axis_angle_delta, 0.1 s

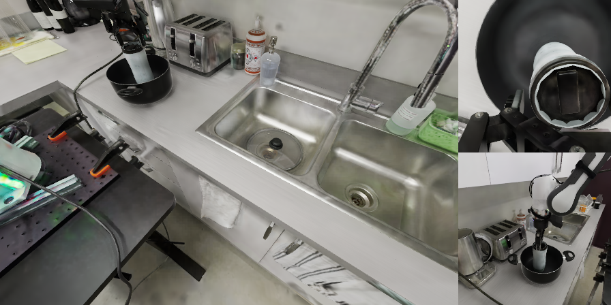R 520 191 356, 0 0 -100, -35 94 0, 88. Camera 98 -519 661, 51 34 -79, 55 -84 -1

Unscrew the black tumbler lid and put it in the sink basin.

gripper: 4.7
